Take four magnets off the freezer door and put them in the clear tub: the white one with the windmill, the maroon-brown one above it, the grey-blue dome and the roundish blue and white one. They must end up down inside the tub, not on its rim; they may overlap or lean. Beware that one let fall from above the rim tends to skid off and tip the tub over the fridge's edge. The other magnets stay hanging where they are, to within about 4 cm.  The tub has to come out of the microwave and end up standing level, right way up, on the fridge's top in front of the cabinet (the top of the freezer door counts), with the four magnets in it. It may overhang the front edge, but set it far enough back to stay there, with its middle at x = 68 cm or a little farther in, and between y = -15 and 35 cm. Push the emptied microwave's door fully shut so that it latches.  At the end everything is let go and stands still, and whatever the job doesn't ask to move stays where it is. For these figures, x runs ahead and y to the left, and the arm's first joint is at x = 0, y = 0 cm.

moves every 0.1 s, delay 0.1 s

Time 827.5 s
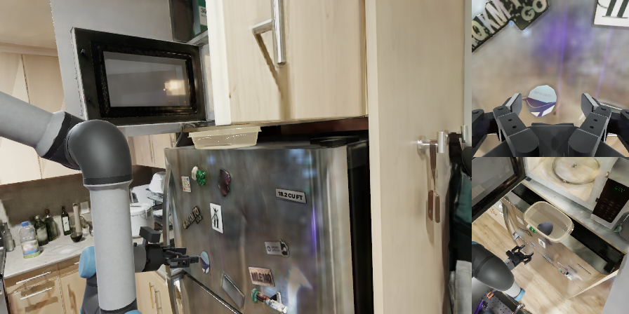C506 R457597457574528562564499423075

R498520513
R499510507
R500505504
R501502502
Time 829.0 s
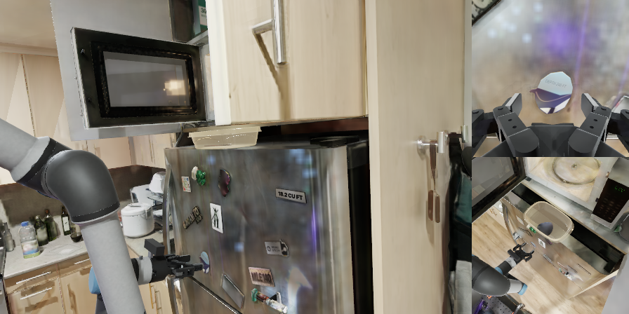C506 R460605464575521563564500423075

R518504515503500497500
R512502509
R507501504
R504500502
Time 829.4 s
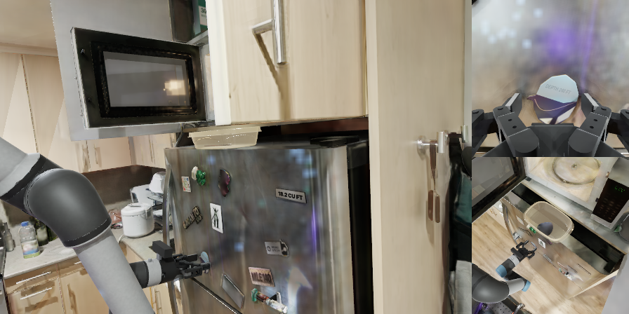C506 R464606468576517563564500423075

R502500500500500500488
R501500499500500500488
R500500499500500500460
R499500498500500500460
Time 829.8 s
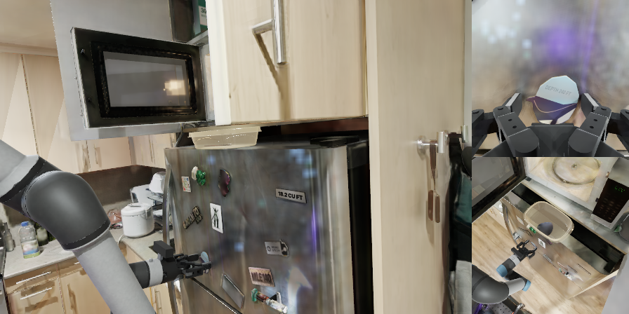C506 R465606468576517563564500423064

R499500498500500500460
R499499499500500500460
R500499500500500500460
R501498501500500500460
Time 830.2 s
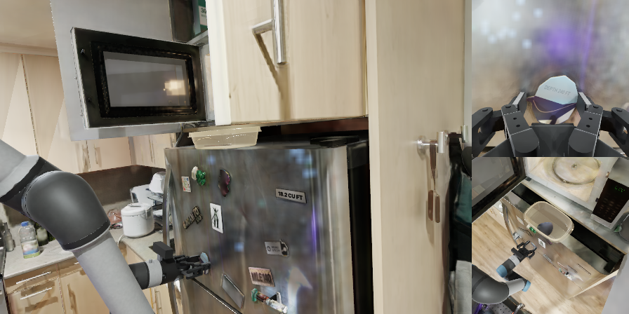C506 R464606467576518563564500423062

R501497501
R501497501
R501498501
hold
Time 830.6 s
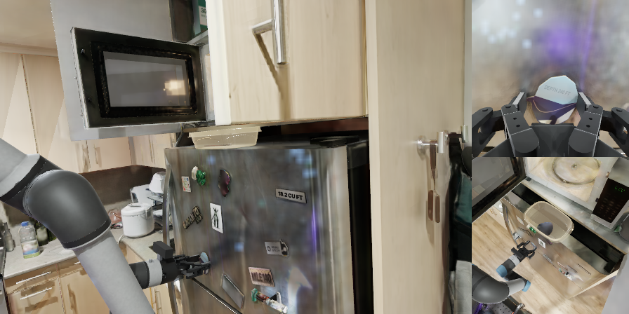C506 R464606468576518563564500423062

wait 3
R494500495
R488500490
R484492478499500502490
R481482467497500503490
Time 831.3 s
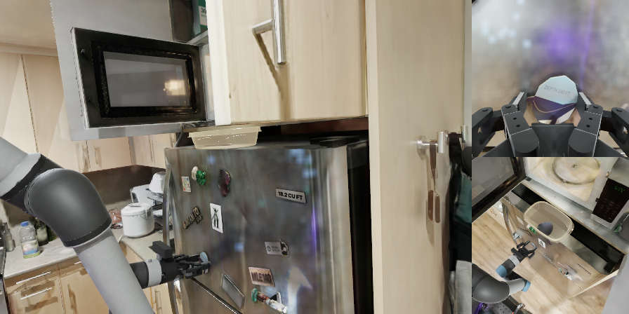C506 R463606466576518563564500423062

R483467455495500506490
R487453445493500509490
R490441438492500510490
R492433435491500512490
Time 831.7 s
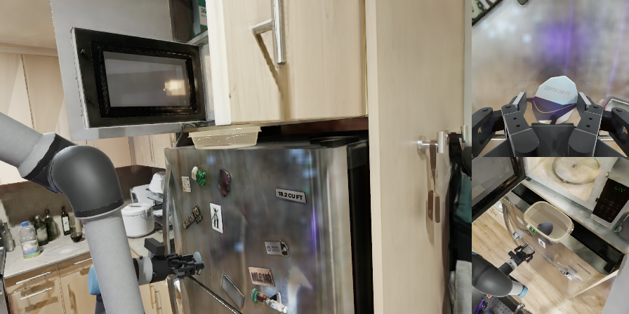C506 R460598455574525562564500423062

R494426439490500512490
R496420444490500513490
R499414455490500513490
R501410465490500513490
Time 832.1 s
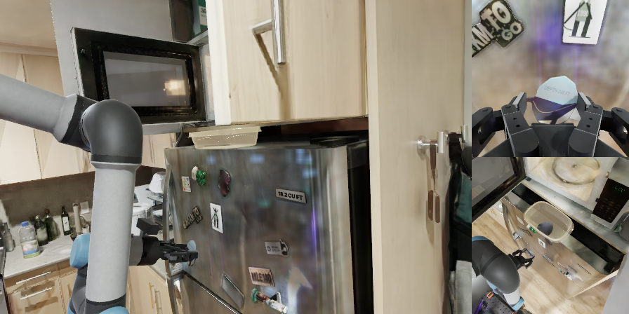C506 R459581441571537560564500423062

R503407474490500513490
R505405481489500513490
R506405484489500513490
R506405486489500514490
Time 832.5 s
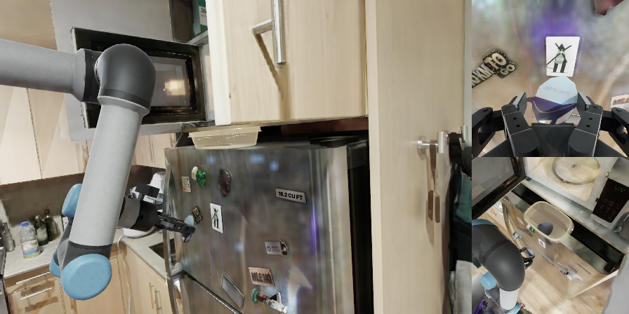C506 R461558436567550556564500423062

R506405487489500514490
R505405487489500514490
R505405488489500513490
R505405488489500513490
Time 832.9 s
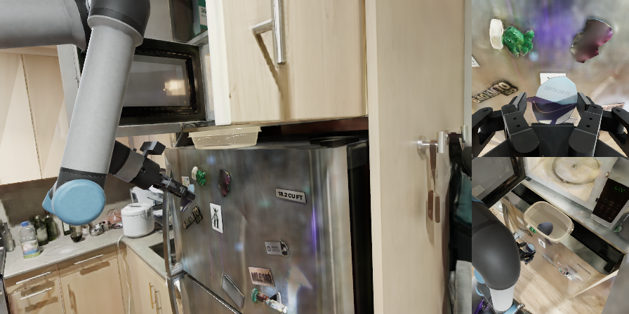C506 R463535433560562551564500423062

R505406488489500513490
R505406487489500513490
R507407489488500515490
R510407492487500516490
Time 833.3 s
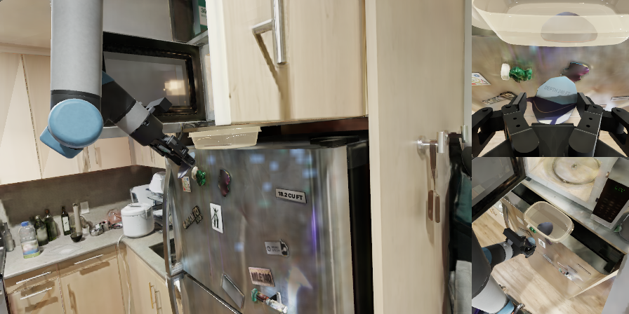C506 R465512431553572544564500423062

R519417501484500520490
R528427510482500522490
R537445521480501525490
R545460530479501526490
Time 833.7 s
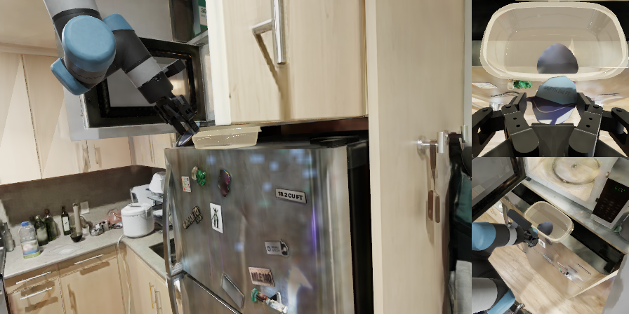C506 R471494432540585534564500423062

R549475537477500528490
R552486542477500528490
R544507537476500529490
R534526530475500530490
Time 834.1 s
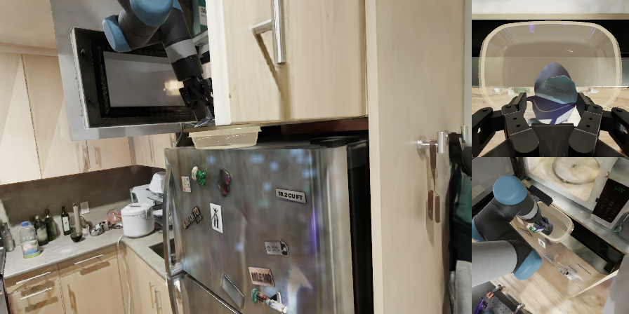C506 R484489441520597517564500423062

R521543519477500528490
R511555511478500526490
R504551505484500519490
R500543502489500513490
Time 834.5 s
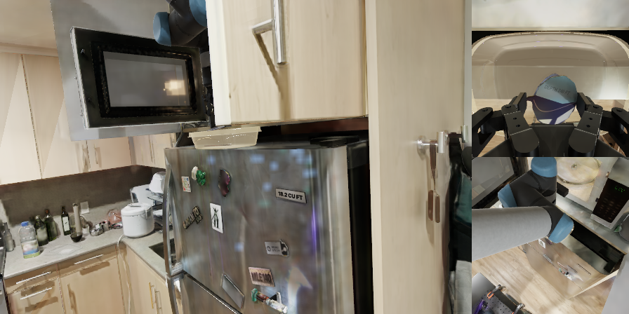C506 R489498446497600498564500423062

R498530501494500507490
R497519500497500504490
R497512500498500502521
R497507500499500501521
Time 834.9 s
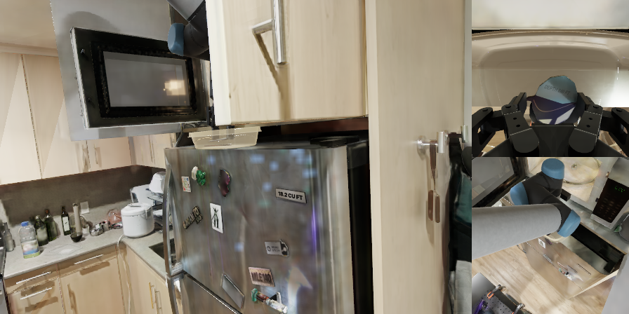C506 R489504446492599494564500423062

R498505500499500501521
R498504500499500501521
R498503500499500501517
R498502500
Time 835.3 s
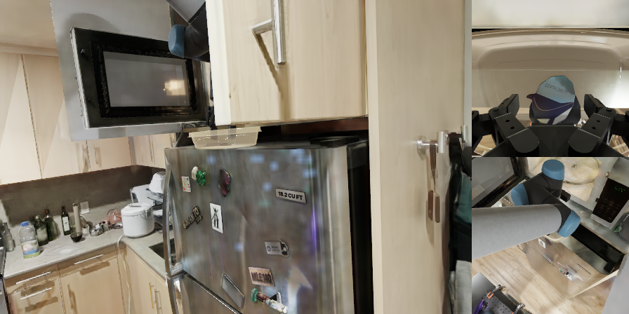C506 R489505446491599493564500423083

hold
hold
hold
hold
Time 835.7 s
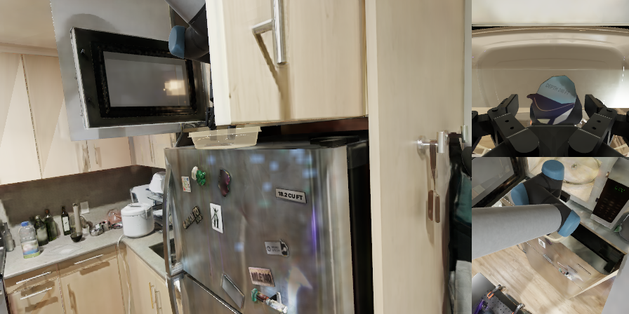C506 R488506446491599492564500423083

hold
R501492500
R501484500
R498465498502500498500
R496446496503500496500
R485443488509500488495
R474445481515500482495
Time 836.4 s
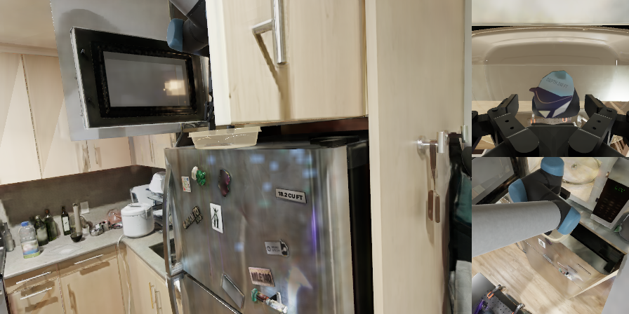C506 R488498446493600494564500423083

R460461470524500471488
R452476464529500465488
R457486468526500469493
R458500469527500467489
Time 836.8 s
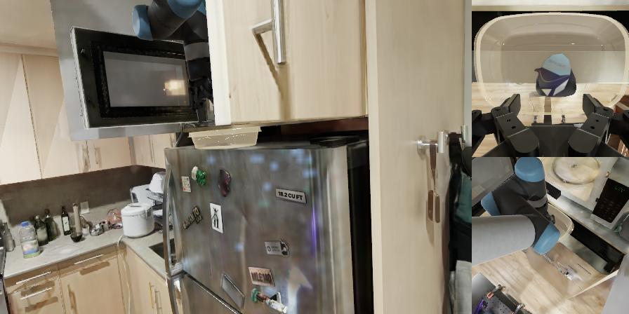C506 R479490439515598512564500423072

R466503475522500473495
R468513476523500471495
R473511480520500476495
R478528485521500474500
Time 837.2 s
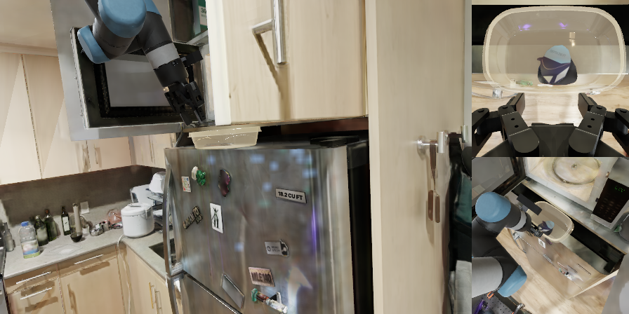C506 R471492434537588531564500423067

R482529488518500477500
R486545492520500474500
R487541493518500478500
R490560496521500474500
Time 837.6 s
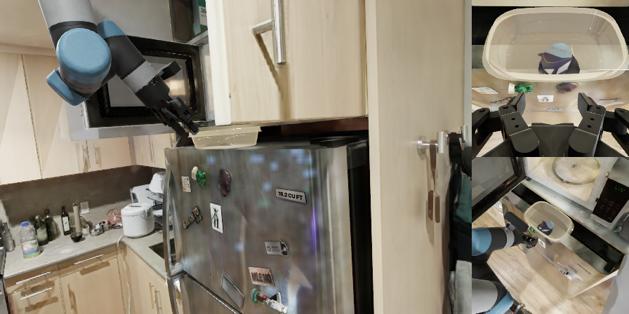C506 R468501432553573544564500423067

R492576498524500471500
R495592502526500468500
R496603504528500466500
R498610507527500466500
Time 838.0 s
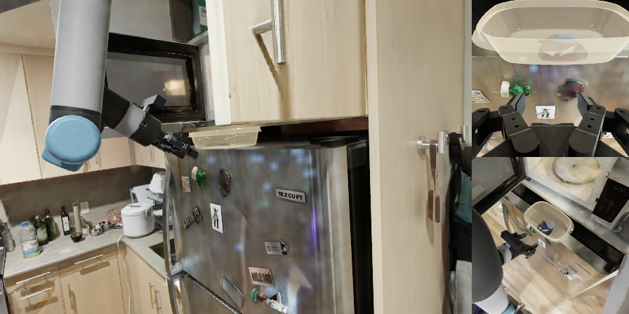C506 R468519433568548556564500423067

R499613509526499467500
R501606511523499471500
R504598513520499474500
R504577512515499480500
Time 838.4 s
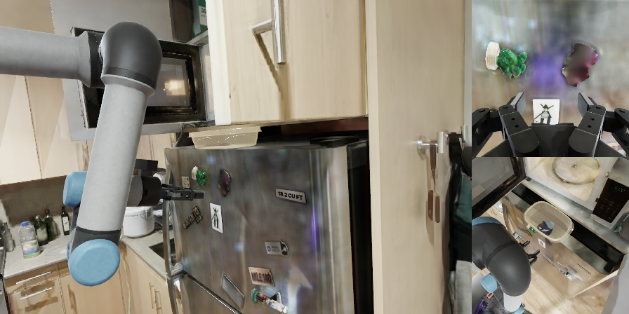C506 R469546436576516563564499423067

R504559511511500485500
R502537507507500491500
R501522504504500495500
R500511502502500497500
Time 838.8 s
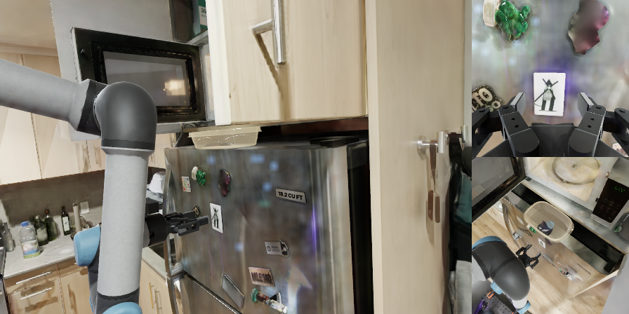C506 R470559438577502564564499423067

R500505501
R500502500
hold
hold
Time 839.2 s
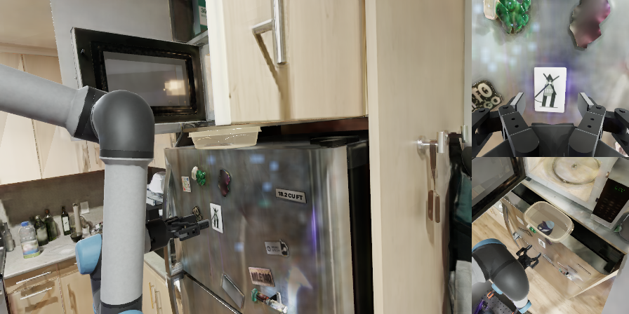C506 R470561438577501564564499423067

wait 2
R505501504
R509502509
R520504518501500501500
R528506526
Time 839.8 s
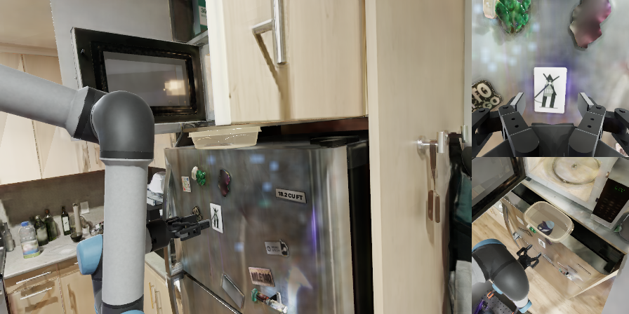C506 R471561439577500564564499423067

R530506527
R529505526
R521503519
R513502512
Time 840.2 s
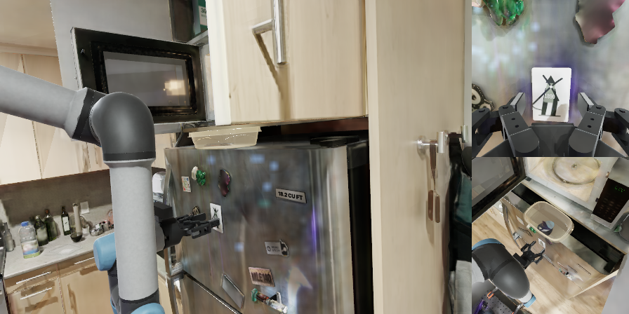C506 R478562446577500564564499423067

R507501507
R504501503
R502501501501500501485
R501501500501500501485
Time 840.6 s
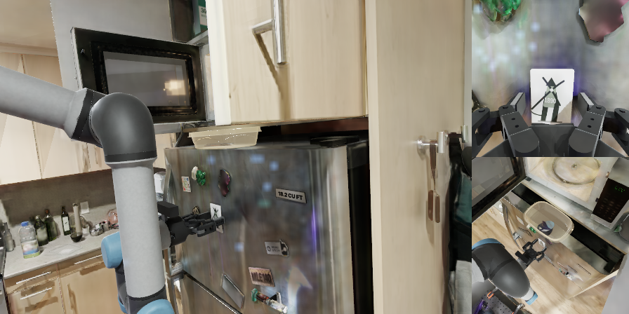C506 R480562447577500564564500423067

R499501500500500501460
R499501499500500500460
R499501499500500500460
R499500499500500500460
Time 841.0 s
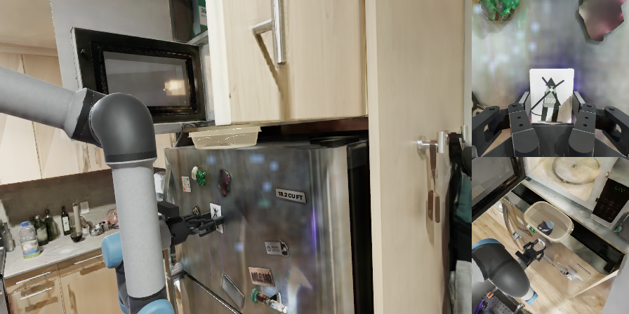C506 R480562447577500564564500423050

R499500499500500500460
R499500499500500500460
R493500495500500500460
R488499490
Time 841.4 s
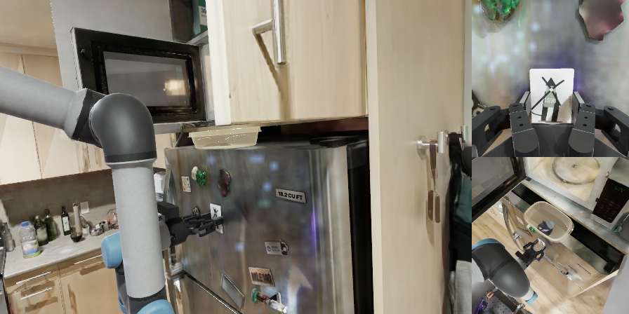C506 R480562447577500564564500423050

R478490479498500503490
R470481469495500506490
R466467461492500510490
R464454456489500513490
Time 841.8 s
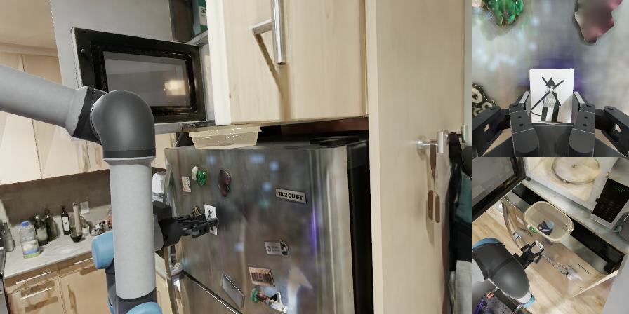C506 R474561442577505564564501423050

R468441458486500516490
R473431462484500519490
R482422472483500520490
R489417480482500522490
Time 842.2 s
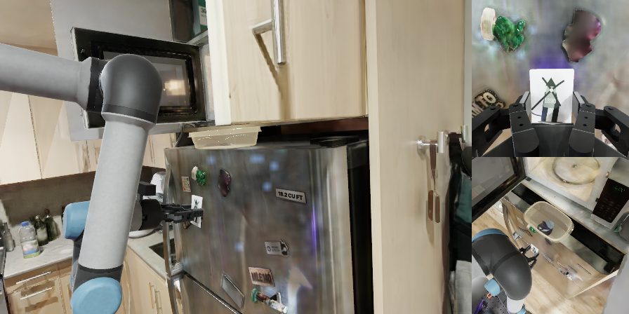C506 R467547432575523562564500423050

R495414487481500523490
R498412491481500523490
R499412493481500523490
R499412494481500523490
